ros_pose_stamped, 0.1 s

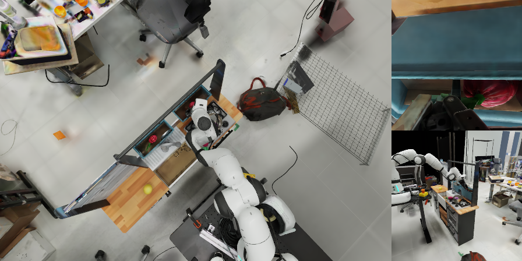R 826 -302 157, 50 -22 -84, 14 98 -17, 58. Camera 509 -46 1499, 14 -12 -98, -66 -75 0
pose: {position: {x: 0.8260, y: -0.3025, z: 0.1573}, orientation: {x: 0.045, y: 0.957, z: -0.101, w: 0.267}}
gripper: {position: 0.0585}

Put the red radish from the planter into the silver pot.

pose: {position: {x: 0.8265, y: -0.3008, z: 0.1564}, orientation: {x: 0.042, y: 0.958, z: -0.101, w: 0.267}}
gripper: {position: 0.0586}
